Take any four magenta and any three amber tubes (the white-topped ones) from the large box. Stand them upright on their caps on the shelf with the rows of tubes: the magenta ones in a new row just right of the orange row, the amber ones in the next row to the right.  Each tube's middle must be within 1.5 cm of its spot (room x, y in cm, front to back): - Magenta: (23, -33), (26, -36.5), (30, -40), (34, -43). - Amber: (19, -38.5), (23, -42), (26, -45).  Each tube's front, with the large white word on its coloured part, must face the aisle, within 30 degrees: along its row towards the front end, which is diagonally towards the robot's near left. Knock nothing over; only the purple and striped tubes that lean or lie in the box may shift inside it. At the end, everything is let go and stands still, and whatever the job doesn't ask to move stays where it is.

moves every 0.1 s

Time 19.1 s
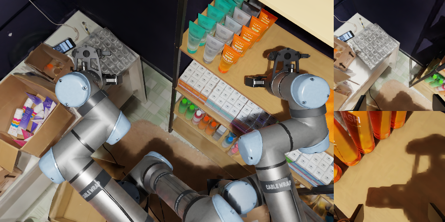C572 R584714348500587549600500500087 L449712349500587550600500501087

R497500496499502502460 L495503500499498499460
R493500491497503504460 L490505500499496499460
R483500479493508509460 L474513499497490497460
R474500468489512514490 L460521499495485495490
R459499455484518521470 L439531498492476493463
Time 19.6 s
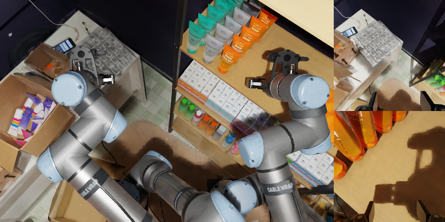C572 R580714344497590544600506494054 L444714349499588548600498507054

R446498446479523527486 L423540498490470491477
R432497447475527532500 L409547497489464489490
R422495450472530535500 L400552496488461488490
R412493463470532537500 L395555496487459488500
R405491475469533538500 L392557495487458487500
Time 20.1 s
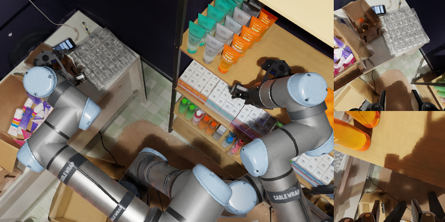C572 R560714330475594525587533463047 L417728348494593536590490543038

R399490488468534539500 L391557495486458487500
R396489498468534540500 L390556496486457487500
R393491508468534540500 L390556496486457487500
R392496514468534540500 L390556496486457487500
R391501523468533539500 L391557496487457488500
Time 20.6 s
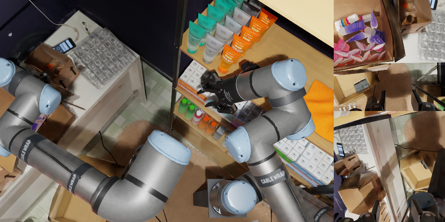C572 R528711330444582511549544425047 L385745347495598519560488579038

R390506529468533539500 L391558496487458488500
R391512535469532538500 L397564496487460489500
R392516539469531538500 L403569496488462489500
R396518540471530537500 L418579497489468490500
R399519540471529536500 L430587497491472492500
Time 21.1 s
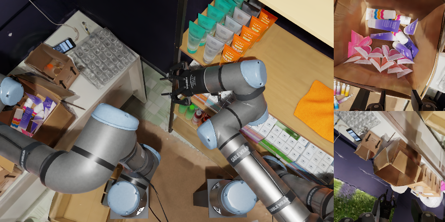C572 R495714342419557513504528404047 L355765346502600505523495597038

R411518536475525532500 L449595498493480494500
R421517532477523529500 L464599498495485496500
R439513524482517522500 L479602499497491498500
R455510518487513517500 L490603499499495499500
R471507511491508511500 L496596499
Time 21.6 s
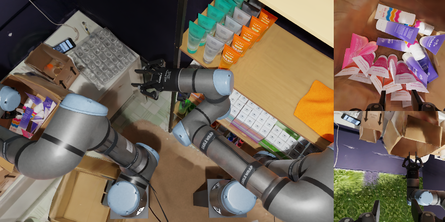C572 R473718351410537522478504403047 L344794346506600500508499600038

R483505507495505506500 L499589499
R491503504497503503500 L501570499
R496502502 L501554499
R498502501 L501535499
L501522500
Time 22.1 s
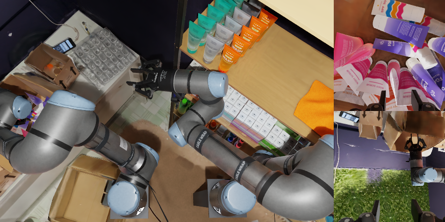C572 R470719353409534524475500403047 L344814346506600501508499600038

L501512500
L501506500
L500503500
L500502500
hold
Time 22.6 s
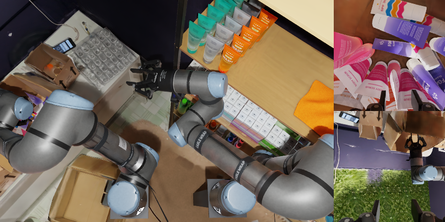C572 R470720353409535524474500403047 L344816346506600501508499600038

hold
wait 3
L500504500
L501509501500498500500
L501519502501497500500
L501528503502495500500
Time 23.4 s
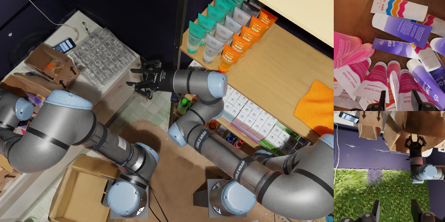C572 R470720353409535524474500403047 L345818346506600501506499600038

L502531503502496500500
L501531502501497500500
L502529501
L501526501
L501522501
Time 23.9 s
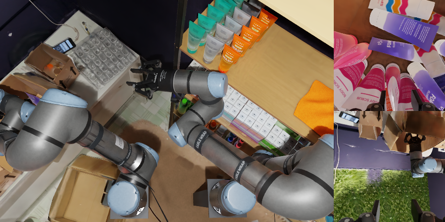C572 R470720353409535524474500403047 L345827347506600502503498600038

L501519501
L501513501
L501508501
L501505499500500500463
L501502497501500500463
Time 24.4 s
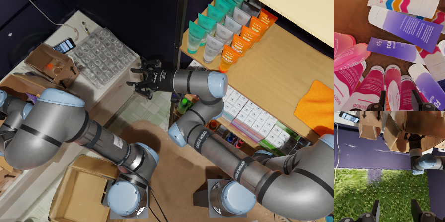C572 R470720353409535524474500403047 L345831347506600502503498600038

L501501496501500500463
L500500494
L499499495501500500476
L499498496501500500488
L499492499500500500488
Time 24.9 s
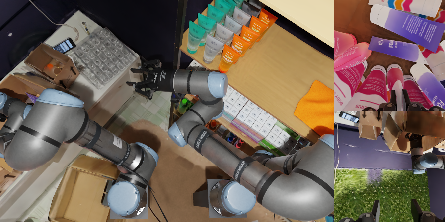C572 R470720353409535524474500403047 L345832345506600503503497600012

L498486501500500500488
L497475505
L495464508
L495453509
L495444510
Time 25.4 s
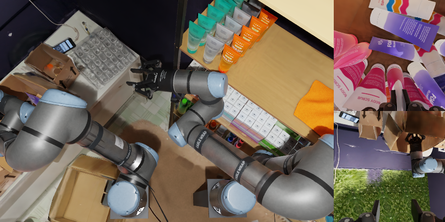C572 R470720353409535524474500403047 L345825346507600503503497600012

L496434507
L496426506
L497418504
L498413503
L499403502500501501490
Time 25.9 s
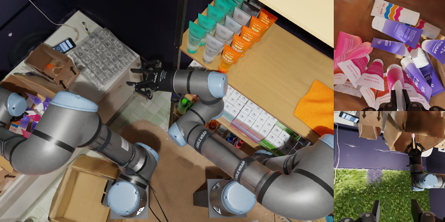C572 R470720353409535524474500403047 L344804348507600503503497600012

L499394501500502501490
L500385501500503501490
L500379500500504500490
L508376500500505500490
L516375501499505500490
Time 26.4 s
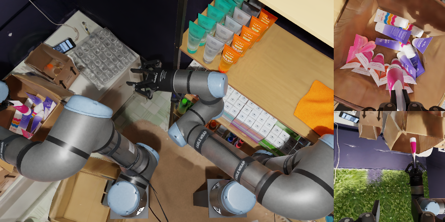C572 R470719353409535524474500403047 L343774348507600503505497600012

L540388502499505500490
L562400504499506500490
L585421505499506500490
L601438507499506500490
L611450507499505500490
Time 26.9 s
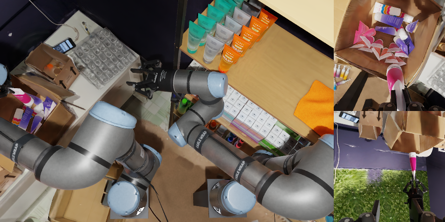C572 R470719353409535524474500403047 L362743350507600501511498599012

L617459507499505500490
L620463507499505500490
L621465507499505500490
L621467507499505500490
L621467506499505500490
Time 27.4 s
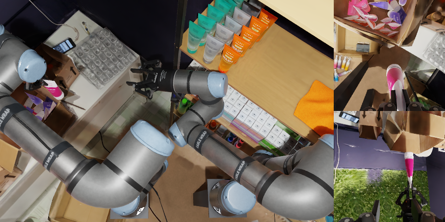C572 R470719353409535524474500403047 L397732353507600500516499599012

L621467506499506500490
L622467506499506500490
L620467506500506499490
L619468506500505499490
L607470505500505499490
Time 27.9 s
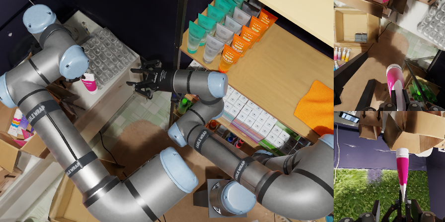C572 R470719353409535524474500403047 L433723355508600499522500598012

L596472504500504500490
L574478502500503500490
L556483501
L536488500
L522492500
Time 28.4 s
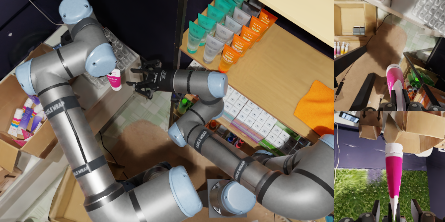C572 R470719353409535524474500403047 L454717356508600498525500597012

L512494499
L506496499
L503496499
L502497499
L502497499
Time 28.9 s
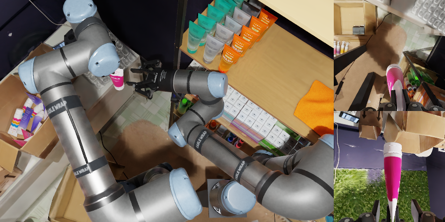C572 R470719353409535524474500403047 L456716356508600498525500597012

L501498499
hold
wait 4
R496501501
R493502503500499501500
R483505506499498501500
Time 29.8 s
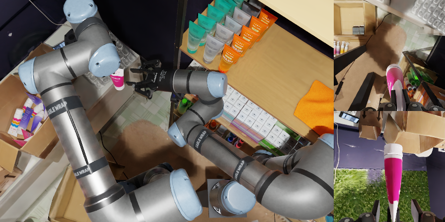C572 R470720353409535524474500403047 L457716356508600498525500597012

R474508509499497502500
R468510510499498501500
R464512510
R468511508
R472510506
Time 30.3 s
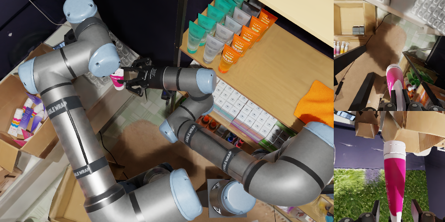C572 R461723356409534522476499403047 L456716356508600498525500597012

R480507504499500500460
R487505503500500500460
R492502502500500500460
R496501501
R497500500500500501462
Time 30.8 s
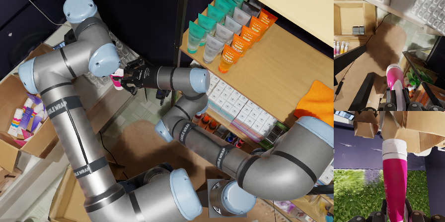C572 R457724357409534522476499403026 L456716356508600498525500597012

R499500500500500501474
R499500500500500501474 L500500500500500500514
R499500500500500500474 L500500500499500500512
R505500498 L495499501499500500533
R511500497 L489497502499500500533
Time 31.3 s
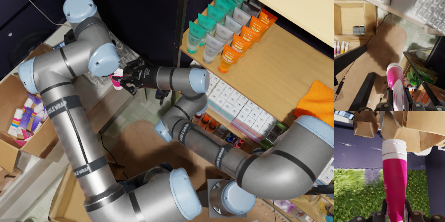C572 R457724357408534522476498403025 L456716356508600498525500597021

R528498492 L471494507500499500526
R543495487500499500490 L455492509500498500520
R561483478500497500490 L433505505499487502508
R574471470500495500490 L417518500497477504500
R585459462501493500490 L404534493495466505500
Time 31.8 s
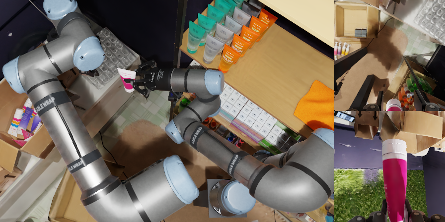C572 R470721352408534520478498402025 L441717358507600497517501599044

R591451457501491499490 L397545487494458506500
R596447455501491499490 L393553483494453507500
R599446454501491499490 L391557480493451507500
R603449457501494500490 L390559479493450508500
R606451460501497500490 L390560479493449508500
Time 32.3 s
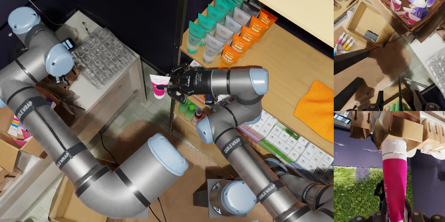C572 R499706340407535512487499401025 L410732354502600493469508595044

R610458467501502501490 L390561479493449508500
R614464472501506501490 L391561479493449508500
R616473485501515501490 L391561479493449508500
R618480495501523501490 L391561478493449508500
R614488511501530501490 L396566479493451507500
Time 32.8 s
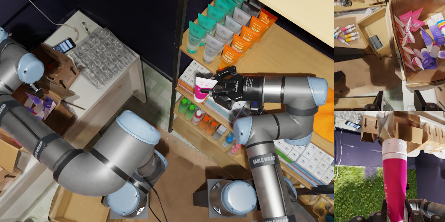C572 R529697334408535519480500402025 L380749349500599486429510569044

R610494524501535501490 L400569480494453507500
R598498537501532501490 L413579481495459506500
R587500545501527501490 L425587483495465505500
R576501551501521501490 L444594485496473504500
R569502555502517500490 L460600487497481503500
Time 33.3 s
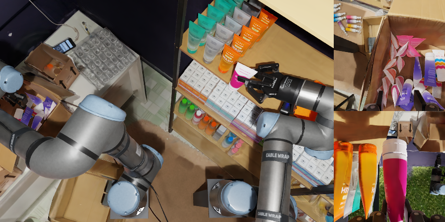C572 R561696345419534548449501414025 L352774343501598480405507530044

R564502556502514500490 L475603489498488502500
R561502557502512500490 L486605491499493501500
R559501558502511500490 L493598492500496501500
R559501558502511500490 L498591493
R556501556502510500490 L500573495
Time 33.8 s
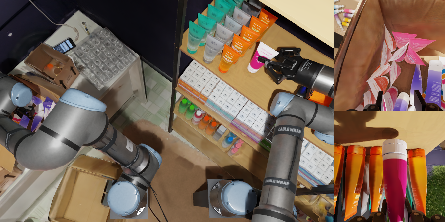C572 R580696363426533559438502421025 L347804341501598479403506522044

R555501554502510500490 L500556496
R545501544502508500490 L500537498
R536501535501506500490 L500522499
R524501523501504500490 L500512499
R515500513 L500506499
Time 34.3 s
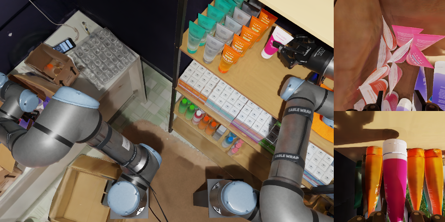C572 R592697375431532565432503426025 L347815340501598479402506521044

R508500507 L500503500
R504500503
R502500501
hold
hold
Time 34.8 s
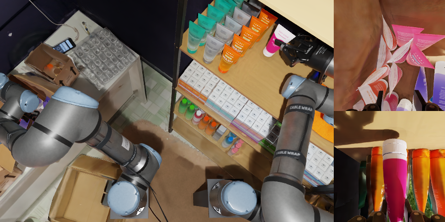C572 R594697377432532566432504427025 L348816340501598479402506521044

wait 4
R499501502 L500505499
R498503506 L500512499
R497506509 L501523497499500501500
R496510511 L502533496
R497510509 L502535494
R498510507 L502534494
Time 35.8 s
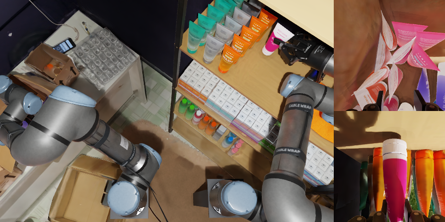C572 R593698379432531566432504427025 L348823339501598479402505521044

R498509504500500500514 L501530494
R499507502500500500511 L501526494
R499505501500500500511 L500519495
R499504501499500500511 L500512497
R502502498499500500511 L500507498500500501460
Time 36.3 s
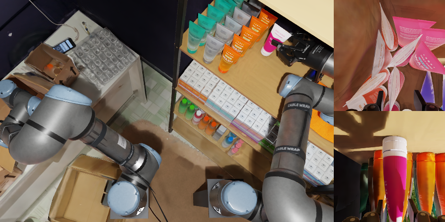C572 R593699379432531566432504427037 L348829338500598479402505521044

R505501495 L500504499500500502460
R513498486 L501503500499500503460
R521495478 L501502500499500504490
R526492470 L502501501499500504469
R530489465 L501501501499500504483
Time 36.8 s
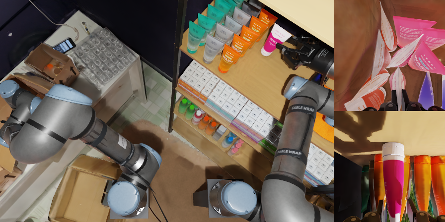C572 R597699375432532566432503427036 L348830338497598478402502521010

R510490457499498498511 L501500501499500503490
R490491451498496497511 L501500501500500502491
R465493443496493496511 L499493501500500501491
R446496437495491495511 L498487502
R434498432494490494505 L496476503
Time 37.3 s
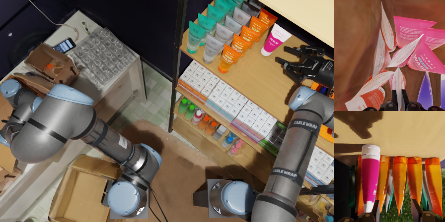C572 R593697360430536561435503424047 L348829338496597478402500521010

R427498429493489494500 L493465505
R424499427493488494500 L492453506
R423499427493488494500 L492444506
R420499430494486494500 L494434505
R418499433494485494500 L496426503
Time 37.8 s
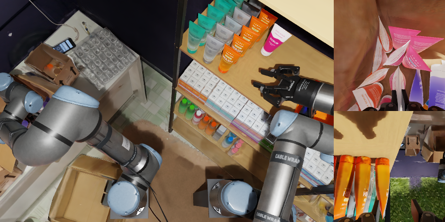C572 R570696339425544550445502416047 L346816339496597478402500521010

R412498447496478496500 L498419502500501501491
R406497460497472499500 L500413501500502501491
R402498478499469502500 L500403501500509500491
R398500491501467505500 L500394500500515500491
R397505502502472507500 L500385500500521500491
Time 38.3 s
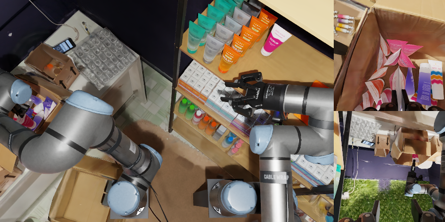C572 R542695329415546527470500405047 L346789340494597478404500527010

R396510510502477509500 L500379500500526500491
R397516515502484509500 L510377502500531500491
R398521519501489510500 L520377503500534500491
R401526523501495508500 L546393506500537500491
R403531527501498507500 L568408509500538500491
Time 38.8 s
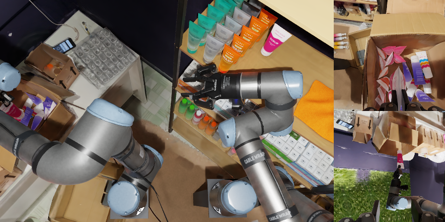C572 R511700335408538513486500401047 L350754341488597481417501555010

R406536531500503505500 L590428511500538500491
R408539534500506504500 L604444513500538500491
R414541535500508502500 L614457514499537500491
R418540535500509502500 L618463514499537500491
R429536531500508501500 L620466514499537500491
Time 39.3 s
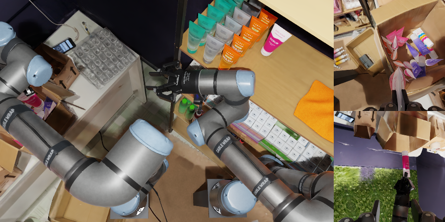C572 R485711346408534518481500402047 L380737345481597487444501583009

R439532527500507501500 L621468514500537500491
R453525520500506500500 L621468513500537500491
R465518516500504500500 L622469514500536500491
R478511510 L622469513500536500491
R487506506 L622469513500536500491
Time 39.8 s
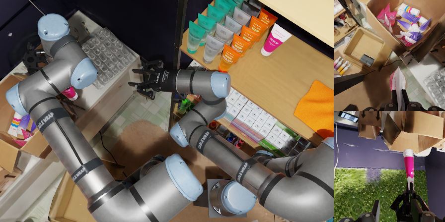C572 R472719352409534523475500403047 L416727350477597494479501598009

R493503503 L620469513500536500491
R496501501 L619469513499536500491
R498500501 L607471512500532500491
L597474510500529500491
L575479507500523500491
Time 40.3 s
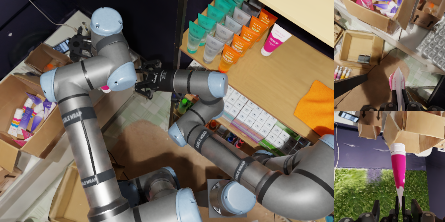C572 R470719352409534524475500403047 L450719354477597502514501599009

L557484505500517500491
L536489503500511500491
L521494502500507500491
L511496501500504500491
L506498501
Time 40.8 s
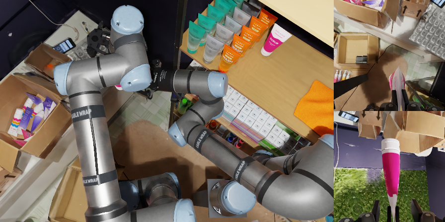C572 R470719352409534524475500403047 L461716355477597505525501597009

L503498500
L502499500
hold
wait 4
R496503501
R493506503501500500500
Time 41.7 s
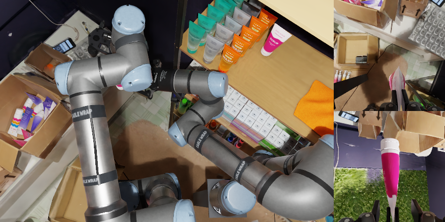C572 R470719353409534524475500403047 L461716355477597505526501596009

R484512507502500499500
R476517510503499498500
R469518511502499498500
R465518512
R467515510
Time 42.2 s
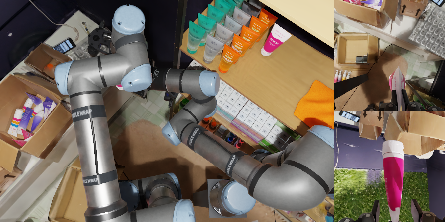C572 R464723355409535524475502403047 L461716355477597505526501596009

R471513508
R479509505500500500460
R486506503500500500460
R491504502500500500460
R495502501
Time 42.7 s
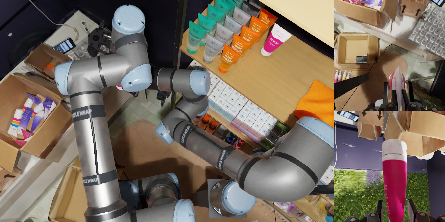C572 R458726357410535524476503403037 L461716355477597505526501597009

R497501501500500500463
R498501501500500500473
R498501500500500500474 L500500500500500500514
R498501500500500500474 L500500500500500500514
R504501499 L495499501500500500540
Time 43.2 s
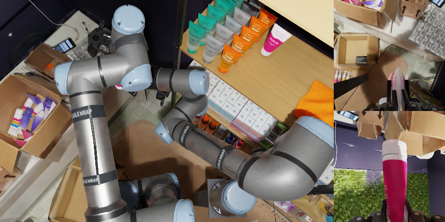C572 R457726357409535524476503403026 L461716355477597505526501597013

R510501497 L490498503500500500540
R526499492 L474495506500499500540
R541496488 L460492510500498499540
R558483479500497501490 L440502509499489498532
R571471471499495501490 L424513507499480496519
